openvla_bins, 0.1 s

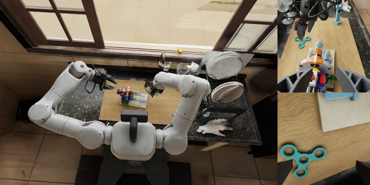R 106 -32 1273, -19 21 96, -91 -40 -10, 85. L -167 -49 1087, 78 34 53, -6 88 -47, 43. Camera 1209, 1 -47 -88

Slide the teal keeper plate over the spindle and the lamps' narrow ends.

130 127 131 129 133 114 242 128 128 128 128 128 128 123
